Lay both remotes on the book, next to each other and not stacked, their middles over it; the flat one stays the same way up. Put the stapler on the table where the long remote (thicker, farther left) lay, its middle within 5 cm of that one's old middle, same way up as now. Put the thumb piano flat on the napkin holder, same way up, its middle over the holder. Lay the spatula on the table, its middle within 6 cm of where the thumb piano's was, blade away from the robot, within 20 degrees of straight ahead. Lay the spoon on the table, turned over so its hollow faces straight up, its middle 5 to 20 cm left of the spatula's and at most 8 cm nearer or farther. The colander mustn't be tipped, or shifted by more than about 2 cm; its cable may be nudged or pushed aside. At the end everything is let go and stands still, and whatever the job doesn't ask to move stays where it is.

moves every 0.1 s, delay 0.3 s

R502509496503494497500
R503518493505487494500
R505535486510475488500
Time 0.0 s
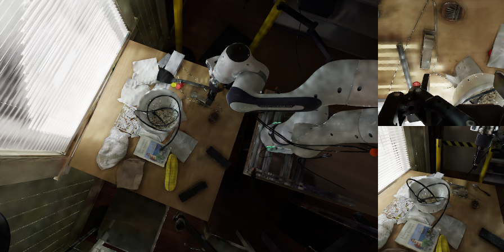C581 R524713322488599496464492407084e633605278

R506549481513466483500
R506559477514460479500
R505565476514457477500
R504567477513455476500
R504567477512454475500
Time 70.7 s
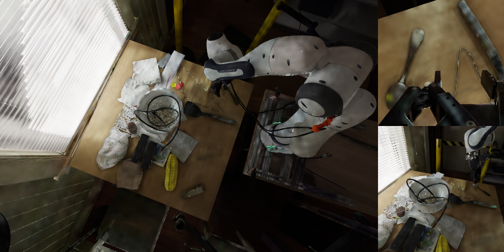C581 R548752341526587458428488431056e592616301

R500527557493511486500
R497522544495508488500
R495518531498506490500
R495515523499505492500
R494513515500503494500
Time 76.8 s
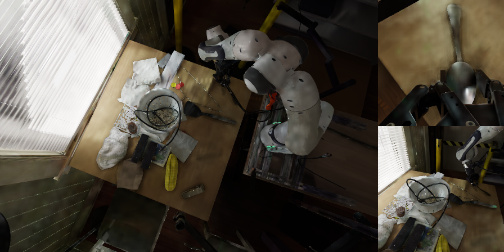C581 R560776363534571438412500452042e572644323

R480441427537497482490
R482447422539497482490
R486453422539497485490
R489457426539497488490
R490463428539497492490
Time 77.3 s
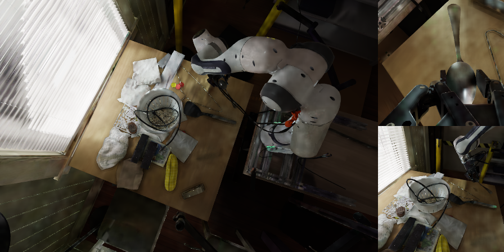C581 R552756351547578459416527453042e576626306

R490467427539496494490
R492472425538495497490
R492475424537494500490
R494482423535492505490
R495488423534490508490
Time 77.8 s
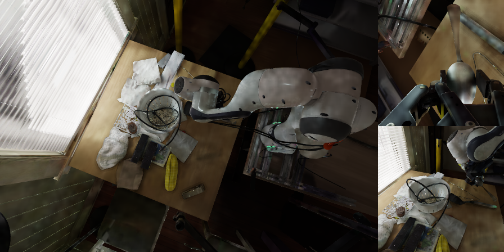C581 R541739317562578507426561473042e589613283

R497495424532488512490
R497500425532486515490
R493503432534484518490
R488505439537482520490
R480507463541483521490
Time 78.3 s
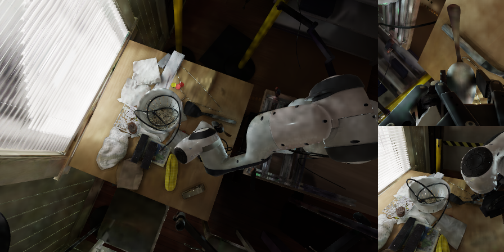C581 R537735284550572547421561491042e594611270

R471508484544484522490
R462508517545487521490
R456508541544490520490
R463520542534494514490
R472531534523498509490
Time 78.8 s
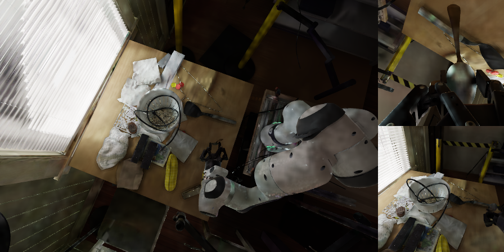C581 R532736266516550585408538495042e590616255

R484536515512500505490
R490536501505500502490
R496532488496499501490
R500528480490499501490
R505527474484499501490
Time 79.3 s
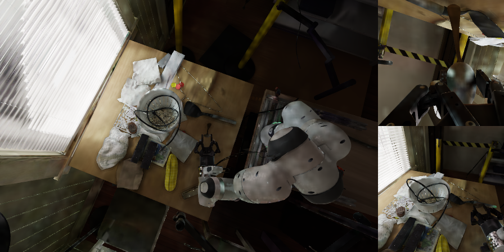C581 R524745277504522598403524499042e578629243

R510528473480500501490
R514528475478501500490
R518528479477501500490
R520528483476502500490e514479515
R521529485476502500490e515479516
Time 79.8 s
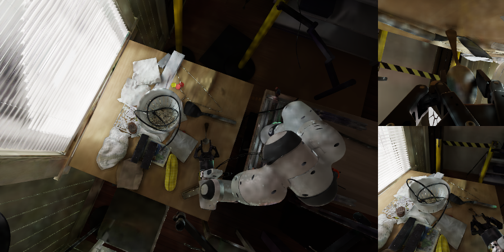C581 R524756269502535594403522494042e576632242

R522529488476501500490
R522530491476501500490
R520526495478501500490
R518522498481502499490
R514515500486502499490
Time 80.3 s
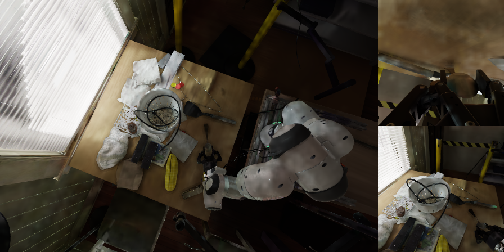C581 R528768261501560580403519487042e579627246

R512511501489501499490
R509506502493501499490
R508503503496500499490
R506501503
R505500503
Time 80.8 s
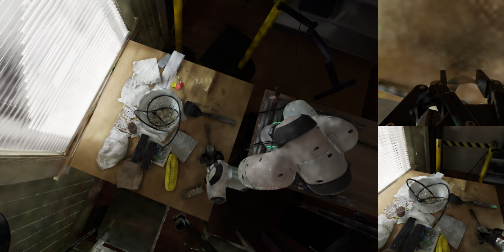C581 R532776259502574567402516485042e580624251

R504500504
R504499504
R503499504
R502499503
R501499501
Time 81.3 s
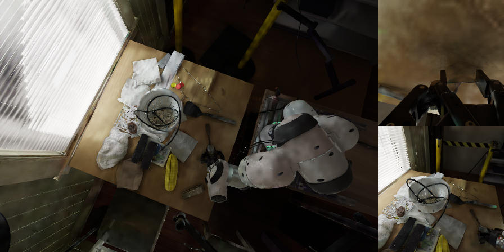C581 R533777259502576565402515485042e580623251

hold
hold
hold
hold
R500500499500500500516
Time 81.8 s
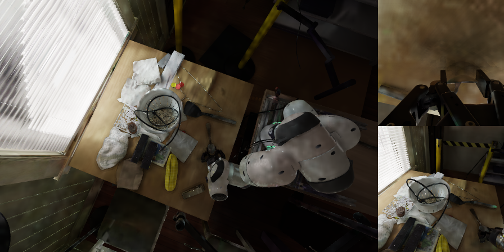C581 R534776260502577564402516485042e581622252

R500500500500500500516
R500500500500501500516
R500500500500501500510
hold
hold
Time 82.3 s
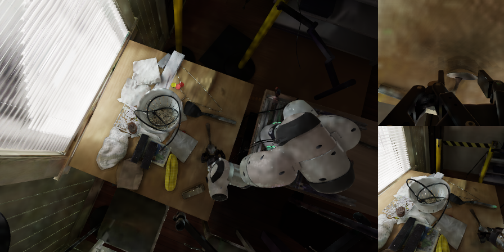C581 R534776260502577564402516484052e581622252

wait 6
R499489496
R499478492
R499457486498499500500
R499439481497499500500
R501425480491499501512
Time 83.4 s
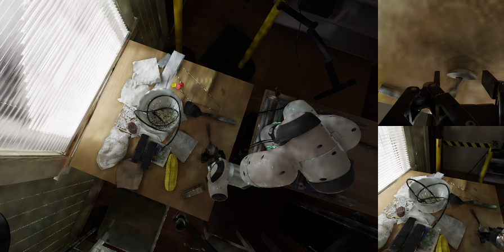C581 R534776259503577564402516485058e582621253

R503417482485499501512
R506423489484499501515
R509432495485500501507
R510449500488500501509
R510464502491500500500
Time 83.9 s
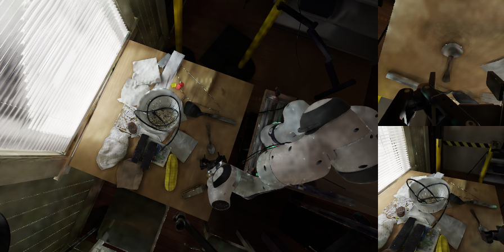C581 R531755251502584555402514483069e595612260

R509477503495500500500
R507485504497500499500
R506492505
R504497506
R503499506
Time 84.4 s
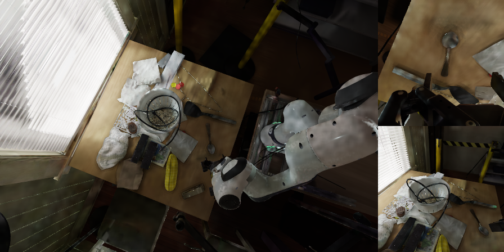C581 R532737248501591541402509481079e613606272

R503500506
R503500506
R503500506
R502500505
R501499503
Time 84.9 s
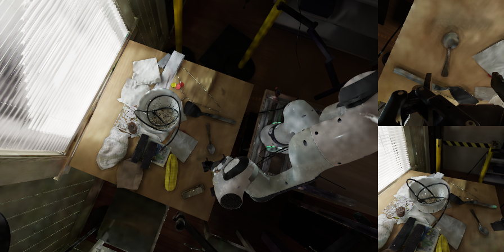C581 R533736247501592540403509480079e615605274

hold
hold
hold
hold
hold
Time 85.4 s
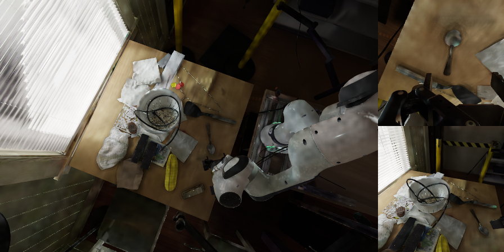C581 R533736249502591541402511481079e615605274

hold
hold
hold
hold
hold
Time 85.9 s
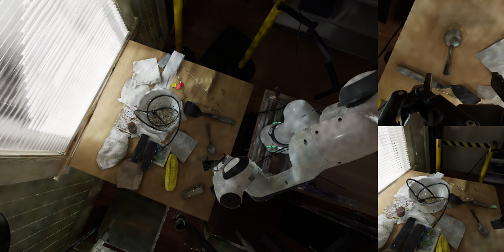C581 R533736249502591541402511481079e615605274

hold
hold
hold
hold
hold
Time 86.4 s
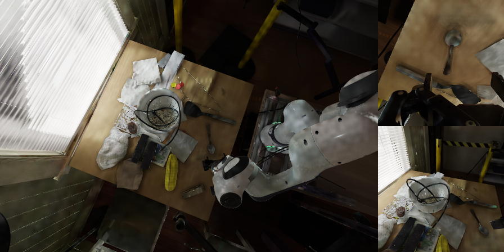C581 R533736249502591541402511481079e615605274

hold
hold
hold
hold
hold
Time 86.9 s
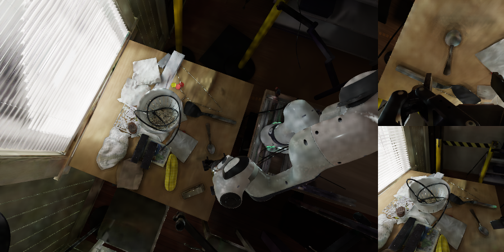C581 R533736249502591541402511481079e615605274

done
